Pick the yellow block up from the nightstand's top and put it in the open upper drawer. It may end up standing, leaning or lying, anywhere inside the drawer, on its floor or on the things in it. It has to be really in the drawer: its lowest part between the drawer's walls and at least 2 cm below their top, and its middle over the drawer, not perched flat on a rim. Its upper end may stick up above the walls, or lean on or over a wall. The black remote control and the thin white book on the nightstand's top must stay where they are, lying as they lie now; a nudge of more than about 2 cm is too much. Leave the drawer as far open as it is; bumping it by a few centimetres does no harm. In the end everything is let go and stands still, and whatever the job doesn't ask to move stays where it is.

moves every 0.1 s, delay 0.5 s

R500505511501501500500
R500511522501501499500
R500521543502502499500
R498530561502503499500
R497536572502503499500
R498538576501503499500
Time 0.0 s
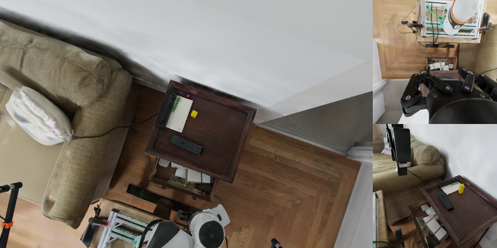C586 R511767177491598485406497533089e448685091

R500537578501504500500
R501536580501504500500
R502535581501504500500
R502535581501504500500
R502536581501504500500
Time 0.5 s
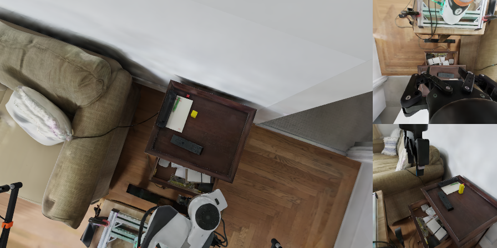C586 R511775193494599489406498533089e453681101

R502536582502504499500
R502536582502504499500
R501537582502504500500
R501537582502504500500
R502537583502504500500
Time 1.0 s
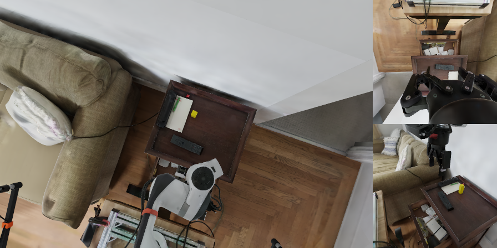C586 R510789219496600491406499535089e463678125

R502538583502504500500
R502539583502505500500
R501543582502505499500
R501546580503504499500
R501553575503504499500
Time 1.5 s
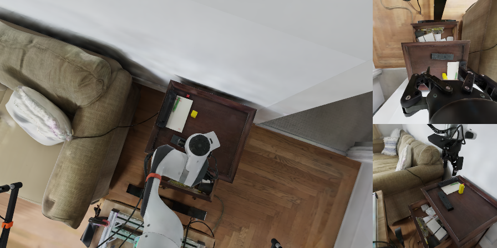C586 R510802246497600494407500538089e471683150

R502558569503504499500
R503559556502504499500
R503558545502504499500
R503547531502503500500
R503537522
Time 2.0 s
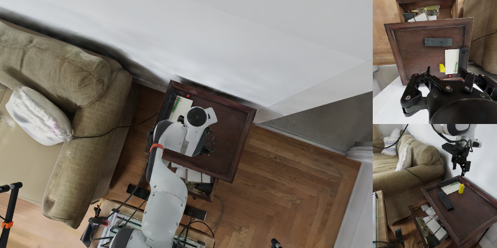C586 R509817272499600497409500540089e476696173

R502520515
R501508511
R500500508
R499497507
R499498505
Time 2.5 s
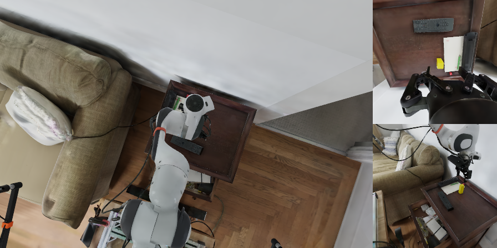C586 R509838287500600498409501542089e479712188

R499500503
R499501502
R499502501
hold
hold
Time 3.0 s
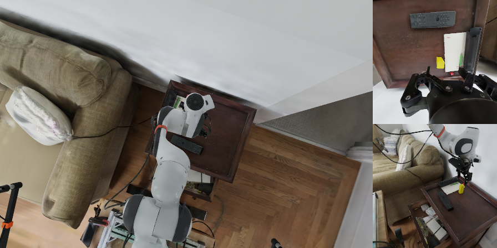C586 R510841290500600499410501543089e480716191

hold
hold
hold
hold
R502510499
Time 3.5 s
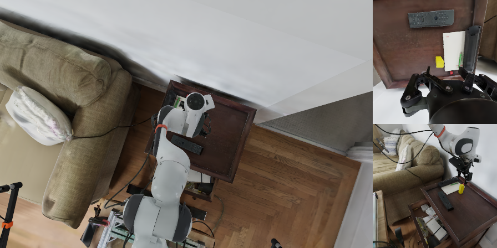C586 R510841290500600500410500544089e480717191

R505520499500501500500
R506534500500501499493
R508544501500502499493
R509542502500502499485
R509535502501502499490
R508523503501501499482
R507513503501500499490
R507506503501500500483
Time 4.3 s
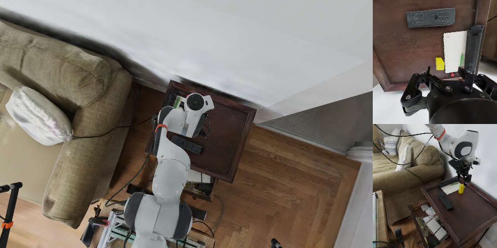C586 R510846290499600499411500545084e480719192

R506502502501500500491
R506501501501500500460
R506501500501500499460
R506501500501500499460
R506501500501500499463
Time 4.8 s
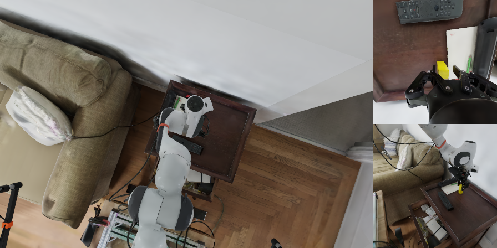C586 R510858290500600499411500546060e481726196

R505501500500500500472
R505501499500500500473
R504501499500500500473
R503501499
hold
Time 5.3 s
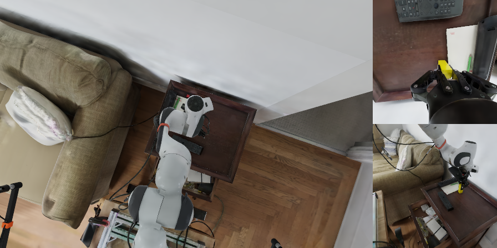C586 R510858290500600499411500546029e481727196

hold
hold
hold
hold
hold
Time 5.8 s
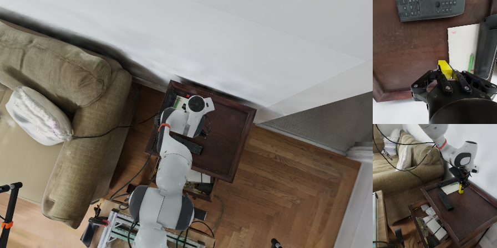C586 R512858290500600500412500547028e482727196

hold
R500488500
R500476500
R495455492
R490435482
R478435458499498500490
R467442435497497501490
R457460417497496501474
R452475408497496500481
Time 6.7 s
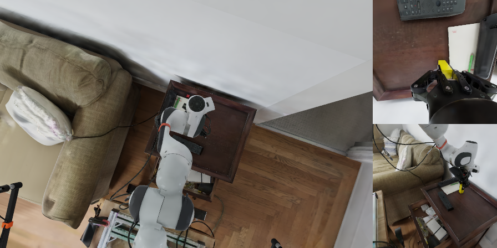C586 R512857291500600500411500546028e481726195

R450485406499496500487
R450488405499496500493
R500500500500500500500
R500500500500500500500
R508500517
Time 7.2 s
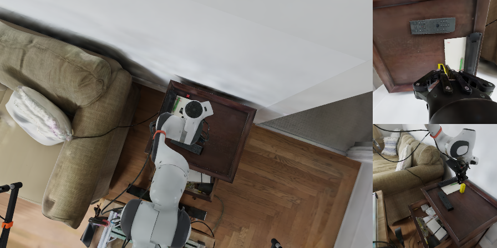C586 R507842281500600501410500544011e478710187

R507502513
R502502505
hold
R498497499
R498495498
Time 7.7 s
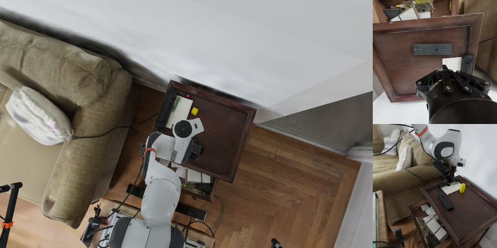C586 R499842265499600500409499542001e474700178

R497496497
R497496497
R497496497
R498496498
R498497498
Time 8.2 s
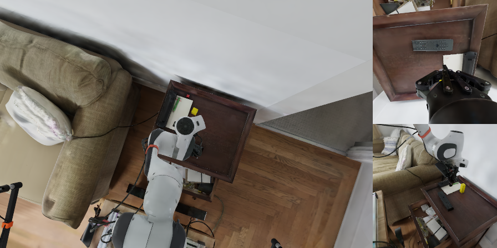C586 R500843267500600501410499543001e475702180

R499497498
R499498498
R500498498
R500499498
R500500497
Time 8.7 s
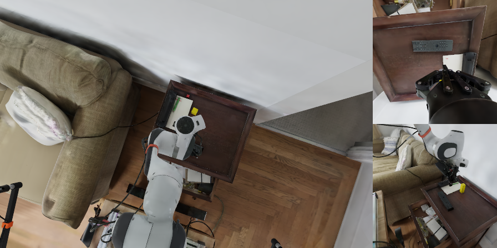C586 R500843267499600500410500543001e475702180

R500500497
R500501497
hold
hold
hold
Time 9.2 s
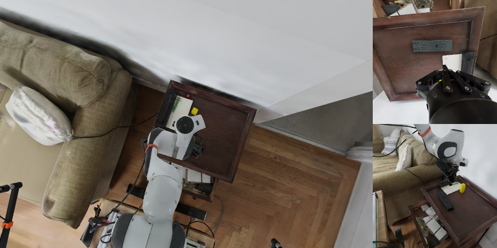C586 R500842267499600499410499543001e475702180

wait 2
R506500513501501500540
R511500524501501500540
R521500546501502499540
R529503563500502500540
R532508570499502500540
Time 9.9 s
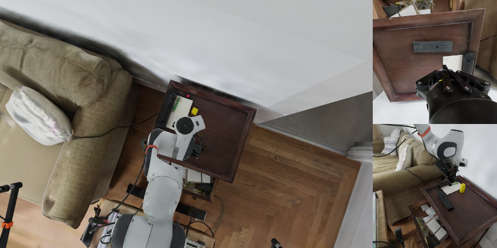C586 R500842266499600499409500542001e475701180

R532513570499503500540
R526517558499502500540
R520518548499502499539
R512516533499501500529
R506514522498501500520
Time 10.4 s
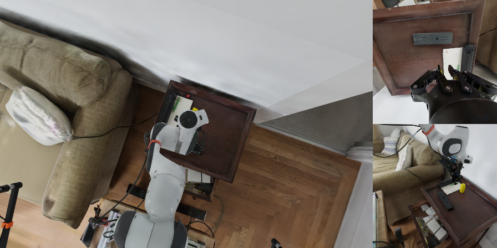C586 R503839274500600501410499543032e476703181

R503511514498501500511
R502510510
R501509508
R501509507
R500509506
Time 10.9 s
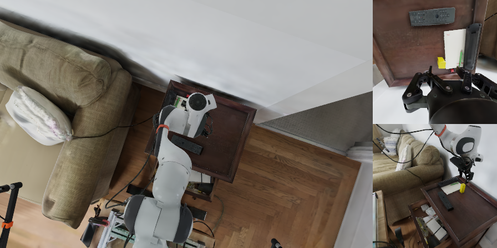C586 R512839292500600501411499545083e481716190

R500507505
R500503503
hold
R499498500
R499497499
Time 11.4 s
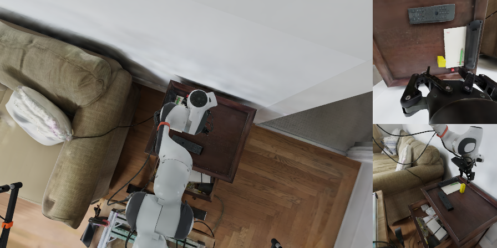C586 R513841293499600500411499546089e481719192

R499498498
R500499498
R500499498
R500499498
R499499498
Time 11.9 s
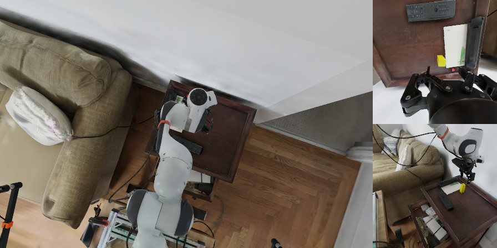C586 R513843295500600500411500546089e481722193

R498499498
R498499498
R498499498
R498499498
R498499498
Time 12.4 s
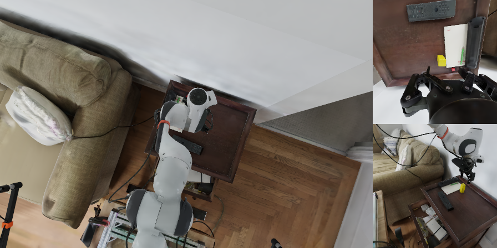C586 R513842295500600500411500546089e481722194

R498499498
R498499498
R499498499
R499498499
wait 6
R500511501
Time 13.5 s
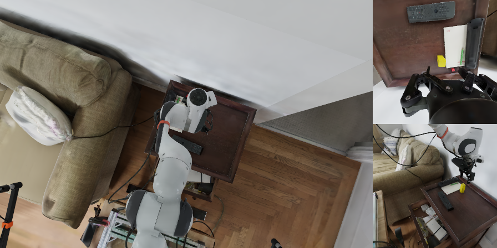C586 R513842294500600500411500546089e481721193

R500521501
R500534501501500500493
R501545504501500499493
R502545507502501499485
R502541509502501499490
R503530511502501499482
R503521513503501499490
R504513514503501499483
